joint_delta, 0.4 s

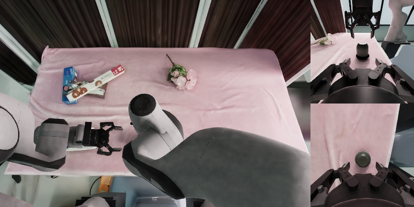R joints 47 -3 -6 -153 0 150 84, 316 27 115, 0 1 -100, -100 -4 0, 85. L joints 18 19 3 -154 -69 107 128, 308 153 70, 4 -94 -34, -100 -4 1, 85. Camera 136 -18 855, 41 2 -91, 1 -100 -2

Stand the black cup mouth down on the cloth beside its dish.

R499579501502522575476501 L500500500500500500500499
